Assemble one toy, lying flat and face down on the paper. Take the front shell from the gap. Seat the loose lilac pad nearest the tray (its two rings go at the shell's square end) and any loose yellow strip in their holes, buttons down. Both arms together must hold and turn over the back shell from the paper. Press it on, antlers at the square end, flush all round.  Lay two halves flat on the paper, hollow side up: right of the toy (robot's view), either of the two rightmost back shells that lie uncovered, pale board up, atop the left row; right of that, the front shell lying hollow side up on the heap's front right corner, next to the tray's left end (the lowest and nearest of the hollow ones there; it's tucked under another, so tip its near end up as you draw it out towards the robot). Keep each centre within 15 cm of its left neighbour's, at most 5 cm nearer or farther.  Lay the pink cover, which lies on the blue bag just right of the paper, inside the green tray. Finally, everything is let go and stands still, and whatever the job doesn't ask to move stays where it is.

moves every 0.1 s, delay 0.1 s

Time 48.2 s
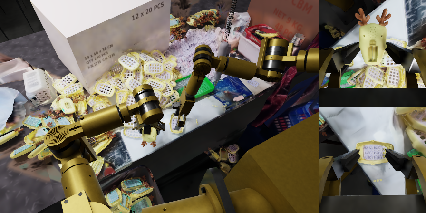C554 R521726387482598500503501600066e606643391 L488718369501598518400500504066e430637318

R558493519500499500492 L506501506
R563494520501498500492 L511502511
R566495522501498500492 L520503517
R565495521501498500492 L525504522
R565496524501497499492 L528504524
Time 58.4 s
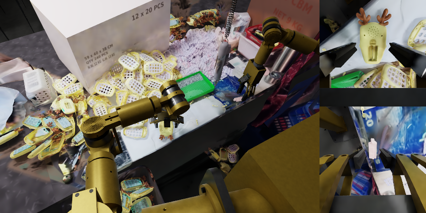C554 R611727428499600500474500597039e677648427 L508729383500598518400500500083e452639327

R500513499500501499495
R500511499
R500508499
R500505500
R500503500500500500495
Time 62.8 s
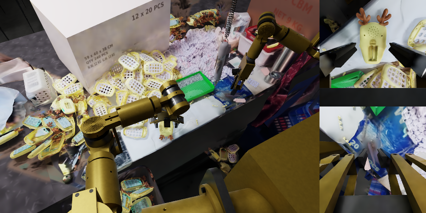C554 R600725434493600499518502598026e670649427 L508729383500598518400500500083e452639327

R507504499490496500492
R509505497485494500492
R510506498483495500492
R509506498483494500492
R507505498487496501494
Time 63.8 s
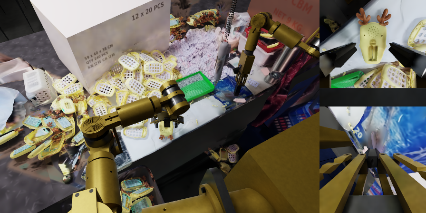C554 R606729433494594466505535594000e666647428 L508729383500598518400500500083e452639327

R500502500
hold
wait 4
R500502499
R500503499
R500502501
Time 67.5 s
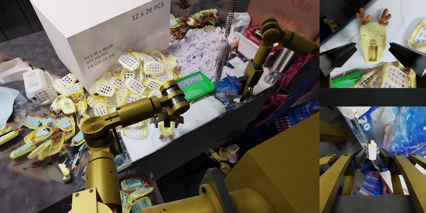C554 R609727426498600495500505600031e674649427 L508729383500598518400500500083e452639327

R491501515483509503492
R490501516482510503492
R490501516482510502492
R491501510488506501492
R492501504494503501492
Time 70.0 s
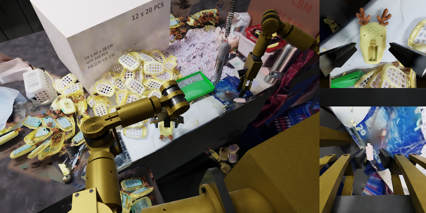C554 R608723429497600493503507600035e674647428 L508729383500598518400500500083e452639327

R503511492505497498500
R500511497
R500506499
R501502499
hold
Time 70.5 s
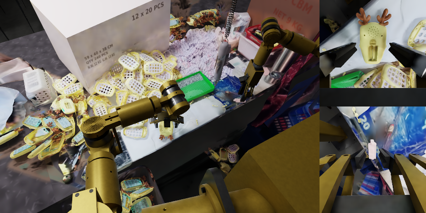C554 R610727426500600500499500600035e675649426 L508729383500598518400500500083e452639327

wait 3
R497507499
R495513498
R496514497
R497512498
R499508498
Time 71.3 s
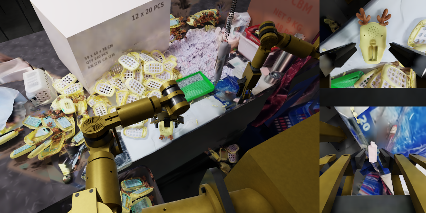C554 R609731425500600500499500600035e674651426 L508729383500598518400500500083e452639327

R500505499
R500503500499500500495
R500501500499500500495
R500500500500500500492
R500500500500500500492
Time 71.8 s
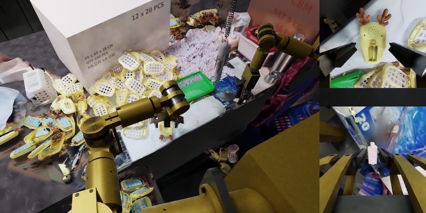C554 R608733426500600500499500600031e674652425 L508729383500598518400500500083e452639327

R500500500500500500492
R500500499500500500492
R501500499500500500492
R501500499500500500495
R501501499500500500495
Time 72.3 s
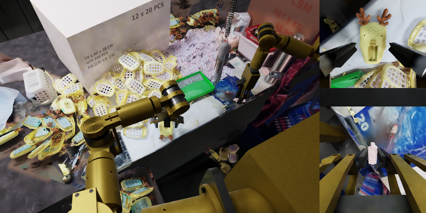C554 R608733426500600500499500600025e674652425 L508729383500598518400500500083e452639327

R500501499500500500506
hold
hold
hold
R500494499 L500492500
R499487498 L499484500500499499500
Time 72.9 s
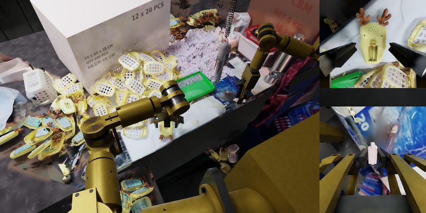C554 R608733425499600499499501600025e672652425 L508729382500599517400500500083e450639327

R487482488500495500500 L487477495500489497495
R477480478500490501500 L474473491499480495495
R464480466500486501500 L458476485497470492500
R458481460500484501500 L447479480496461490500
R451481463501484502500 L441482479495458491500
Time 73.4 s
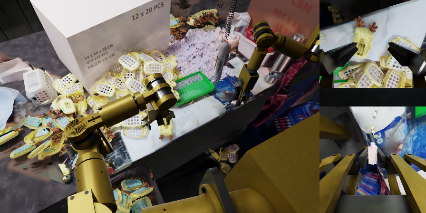C554 R596723412499600499481501598025e659650424 L492716376504599514411510457079e437637322

R450482470502486502500 L440483480494458492500
R447483481504489502500 L440485483493458492500
R445484489505492502500 L439488485493459492500
R442485501505495503500 L438492488493459493500
R441486510506497504500 L437495490492459494500
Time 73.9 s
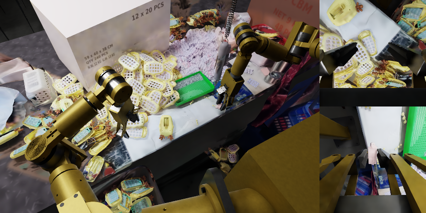C554 R573717405497600505465495594025e636647418 L465710368510599508461511408079e419637309

R443488519507499504500 L436498494491459495500
R445490524508499504500 L436500497491459495500
R452495532508500504500 L436503500491460495500
R458499538508500504500 L435505501491460496500
R469506540507500504500 L440508503491464497500
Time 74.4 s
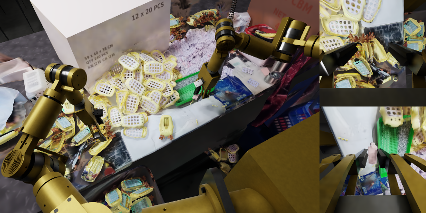C554 R544713421489597520465478591025e620638411 L429712365517598500542492410079e410634301

R476510538506500503500 L447510504492470498500e509493514
R486515529504501502500 L461514505495481499500
R490518518 L476518506497490499500
R494521512 L486515504498496499500
R497521507 L493510502
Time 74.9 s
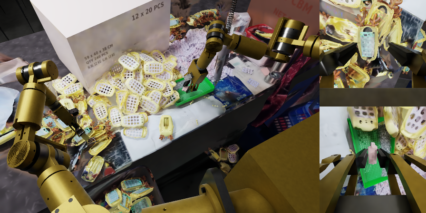C554 R536720435485595526466470589025e617637409 L411719366520598497568484428079e413632306

R498516504 L498505502
R499512503500500500506
R499506501500500500506
R500502500
R500500500500500500506
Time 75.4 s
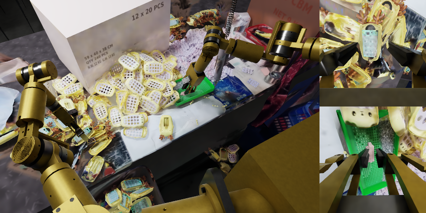C554 R535726437486595526466470589017e616639407 L410720367520598497568483429079e415632308

hold
R500500500500500500506
R500500500500500500506
R500500500500500500527
R500500500500500500529
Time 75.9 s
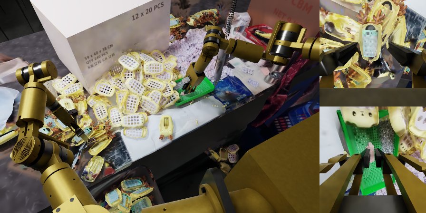C554 R535726437486595526466470589020e616638407 L410720367520598497568483429079e415632308

R500500500500500500520
hold
hold
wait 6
L498508501
L497517502
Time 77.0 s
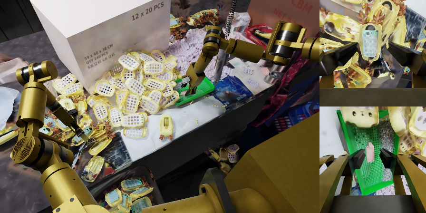C554 R535726437486595526466470589040e616638407 L409721367520598497568484428079e415632308

L499517501
L502514500
L502508499500501500495
L501503499500501500495
L499500499500500500492
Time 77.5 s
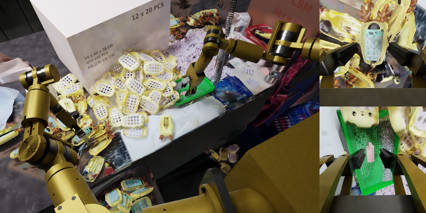C554 R535726437486595526466470589040e616638407 L409726368520598497568484428076e417633309

L499500500500500500492
L500500500500500500492
L500500500500500500492
L500500500500500500492
L500500500500500500495
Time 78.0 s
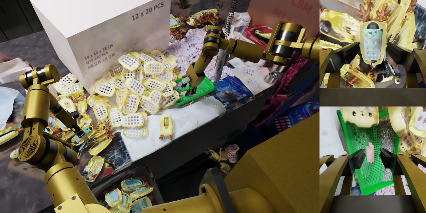C554 R535726437486595526466470589040e616639407 L409726368520598497567484428067e417633309

L500500500500500500495
L500500500500500500506
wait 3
R501492497 L500493500
R502483495 L500486500
R506475488 L505482500500498501500
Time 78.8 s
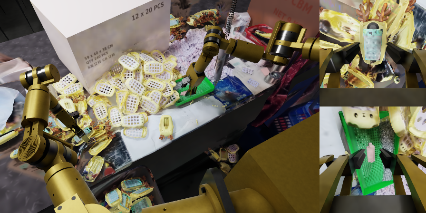C554 R535724436486595526466470589040e616638408 L409725368520598497567484428067e416633309

R510471481 L511480500500497502500
R517476469 L525483498501495503500
R523481459 L539486497501492504500
R531490456497499498500 L551491494501490505500
R538497455494499497500 L560493495501488505500
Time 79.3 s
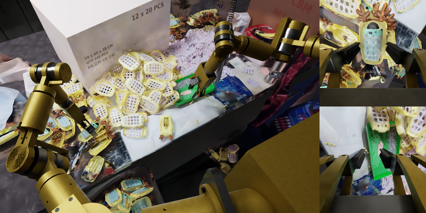C554 R543712420486596525466471590040e620639411 L423716368515599500577488437067e412635303

R545504462491500496500 L564495497502489505500
R550510468489499494500 L564496500502490505500
R555513482489503494500 L566497504502492504500
R557513492489506494500 L566498507502493503500
R559511507491509495500 L566500510502493503500
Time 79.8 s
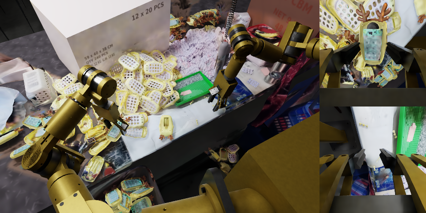C554 R568715403495600508466491594040e632646416 L455713368506600506591497458067e419640308

R558509517494512497500 L566501513502493503500
R554506527497514498500 L567502517502494503500
R549504532499515499500 L567503520501495502500
R540502529500513499500 L567504521501495502500
R533501525500511499500 L566504521502495502500e563497523
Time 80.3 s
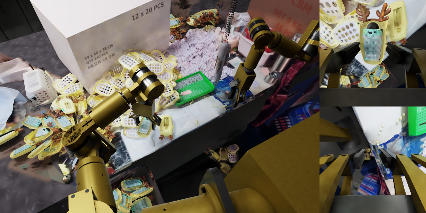C554 R595718412499600500488500599040e654649424 L487715375500600508596502472067e443641323

R521500517500508500500 L566504521502496502500
R514500511500505500500e515502501 L567504520502495502500
R507501505e506503499 L562506519502495502500
R502501501 L557508518501497501500
L545514515501498501500
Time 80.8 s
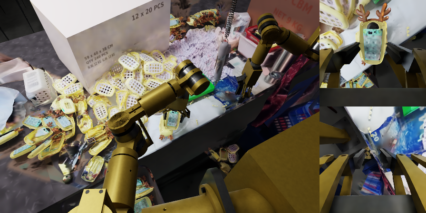C554 R602718418499600499498501600040e664649426 L521719387496599511598506483067e476636331

L536518513
L524521507e533485498
L514520503e519480501
L499513506
L496509505
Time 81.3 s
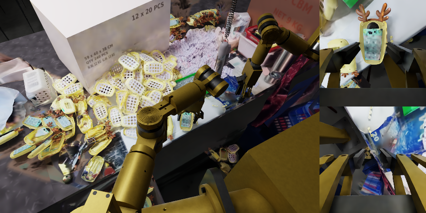C554 R602718418499600499498501600040e664649426 L532729391495599511598507484067e493631330

L499506500500499501516
L500502500500499500516e503496500
L499500501500500500512
hold
hold
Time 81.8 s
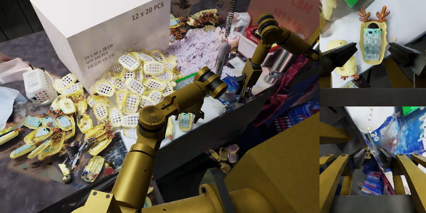C554 R602718418499600499498501600040e664649426 L532731391495599511599507485081e493629330

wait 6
L500491500
L500483500
L495472505504496499495
L491465508508492498495
L481462513515488496493
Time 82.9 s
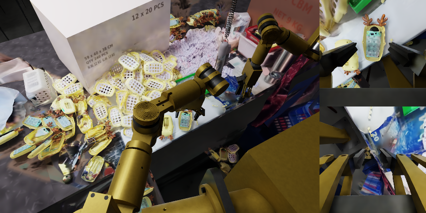C554 R602718418499600499498501600040e664649426 L532722391495599515599506489079e487626332

L475462516519484494500e433487505
L470463516520484492500e435492499
L469462517521483491500
L470468518518485489500
L471473521516487489500
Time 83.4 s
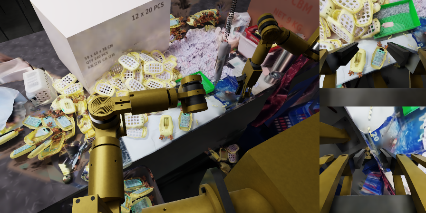C554 R602718418499600499498501600040e664649426 L519700402500586550597488521074e458623333

L473493527509492494500
L478513531503497498500
L486516524
L495514511
L499507504
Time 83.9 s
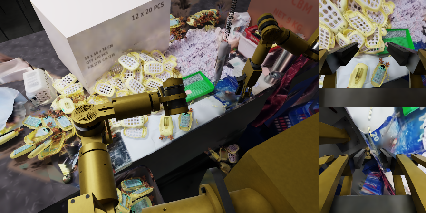C554 R602718418499600499498501600040e664649426 L511701414501582558594479528074e449627330

L499503500
hold
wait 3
L501506505499500501500
L501513509
L501516510499499500500
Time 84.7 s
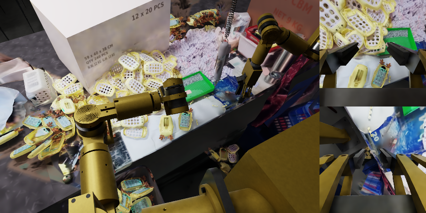C554 R602718418499600499498501600040e664649426 L511704416500582557594480528074e451628330

L500517510
L501513508
L500511506
L500506503499500500495
L500502501499500500495
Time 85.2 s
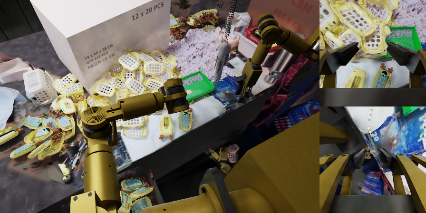C554 R602718418499600499498501600040e664649426 L510710420500583556594480529074e453631330

L501499500500500500494
L500500500501500500494
L500500500500500500494
L500500500500500500494
L500500501500500500494
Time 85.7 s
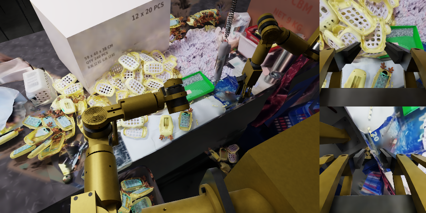C554 R602718418499600499498501600040e664649426 L511711420500583556594481529062e454631330

L500500500500500500494
L500500500500500500494
L500500500500500500494
L500499500500500500495
L500500500500500500495
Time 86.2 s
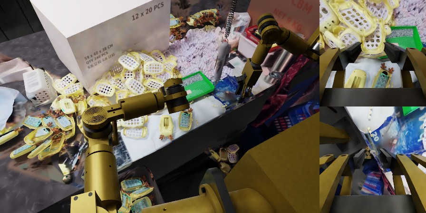C554 R602718418499600499498501600040e664649426 L511711420500583556594481529057e454631330

L500500500500500500507
hold
hold
hold
L500498498500498497490
L501496495500496494490
